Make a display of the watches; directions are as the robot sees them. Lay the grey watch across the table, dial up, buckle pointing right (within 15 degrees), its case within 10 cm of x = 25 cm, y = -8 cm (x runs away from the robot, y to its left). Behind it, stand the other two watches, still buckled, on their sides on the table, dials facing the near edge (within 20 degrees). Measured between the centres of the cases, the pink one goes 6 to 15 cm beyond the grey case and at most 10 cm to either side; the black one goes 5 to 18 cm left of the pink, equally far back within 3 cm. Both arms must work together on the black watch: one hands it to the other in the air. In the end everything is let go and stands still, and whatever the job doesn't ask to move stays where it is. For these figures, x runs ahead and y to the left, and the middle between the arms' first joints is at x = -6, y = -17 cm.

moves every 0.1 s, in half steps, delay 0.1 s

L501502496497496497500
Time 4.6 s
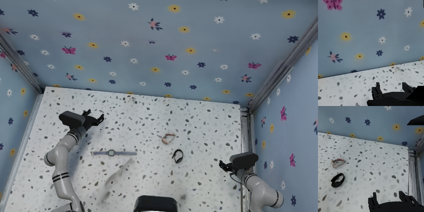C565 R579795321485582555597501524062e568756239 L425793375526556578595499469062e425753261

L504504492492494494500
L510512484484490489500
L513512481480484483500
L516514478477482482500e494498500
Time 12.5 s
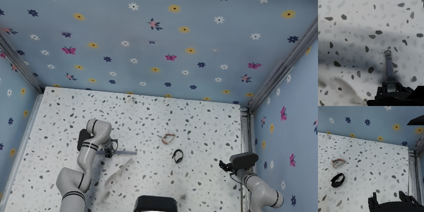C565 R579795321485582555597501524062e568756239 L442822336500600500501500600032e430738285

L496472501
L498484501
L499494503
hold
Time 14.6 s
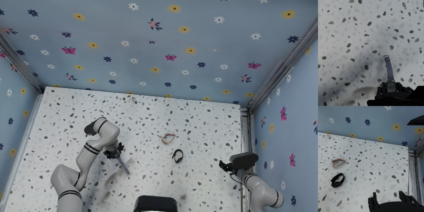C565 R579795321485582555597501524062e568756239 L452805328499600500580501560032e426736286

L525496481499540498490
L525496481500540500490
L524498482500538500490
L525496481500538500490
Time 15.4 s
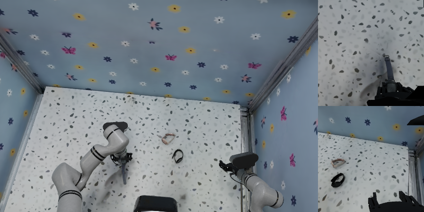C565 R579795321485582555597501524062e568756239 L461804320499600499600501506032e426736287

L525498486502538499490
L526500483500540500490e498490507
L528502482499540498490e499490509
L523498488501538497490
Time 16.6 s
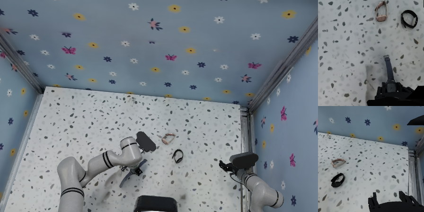C565 R579795321485582555597501524062e568756239 L475805310499600500569501427032e429733290

L528502482500540500490
L528500482500540500490
L526506483499540498490
L525512486499540498490
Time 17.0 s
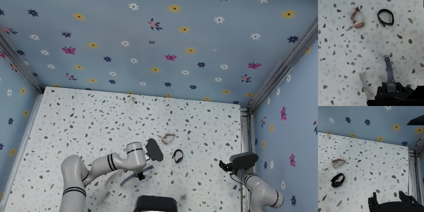C565 R579795321485582555597501524062e568756239 L479806307499600500545501411032e432732291

L521522487499538498490
L518530490499538498490
L516534491500538500490
L514536491500536500490
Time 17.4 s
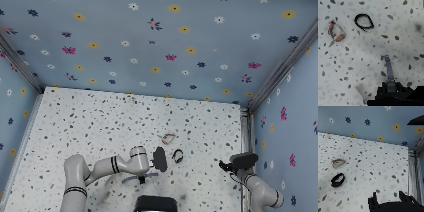C565 R579795321485582555597501524062e568756239 L482811304499600500517500401032e433733291

L515538493499528498490
L511540494501522497490
L506544494500512500490
L505544496
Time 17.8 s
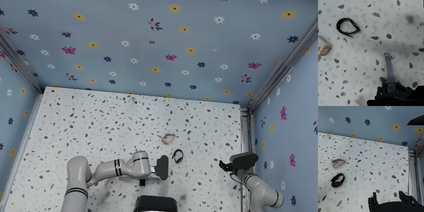C565 R579795321485582555597501524062e568756239 L484819303499600501497501400032e434734290

L506534498
L505528496e500500500
L505518496e499494504
L504508501
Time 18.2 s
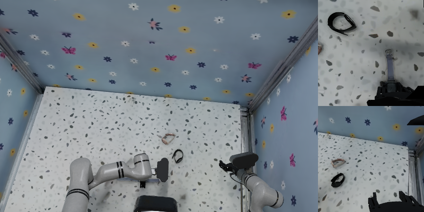C565 R579795321485582555597501524062e568756239 L484826303499600500497500400032e435736289

L501502504501500497521
L501500502502502499521
L500500500500502500515
hold
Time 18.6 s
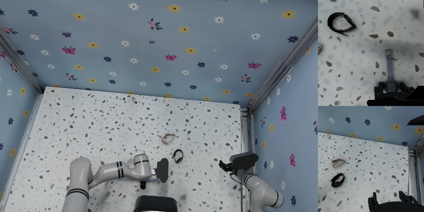C565 R579795321485582555597501524062e568756239 L484827303499600500496500400050e435735289

L503486501
L503476501e492480515
L494462508501498491500e466476513
L489452516501498483500
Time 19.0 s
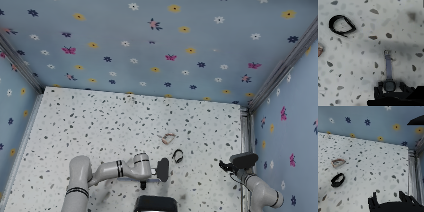C565 R579795321485582555597501524062e568756239 L485823303501600500496500400052e433733290

L476454525499496477493
L473460526498496469493
L468462530498494467490
L465464528498494467494
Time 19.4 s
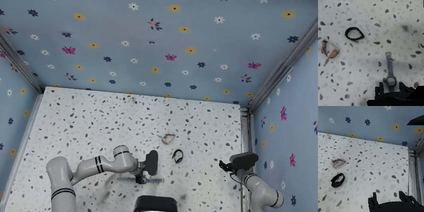C565 R579795321485582555597501524062e568756239 L483814307521598499496500400045e417730287

L469462527497494465491
L468464525495494466494
L469464527495494466491
L472462524495494466494
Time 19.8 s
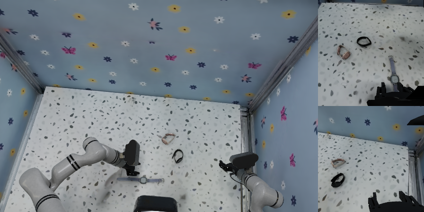C565 R579795321485582555597501524062e568756239 L477805313546589498497499400034e402728278

L476464523493492466492
L477466520494494468495
L483476512494496477495
L490484508495498485500
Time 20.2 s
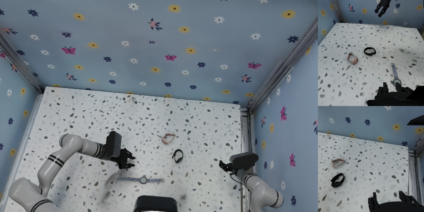C565 R579795321485582555597501524062e568756239 L473798318565576498500497400025e397728272

L499492503498500492500
L504496499
L506498498
L504498499
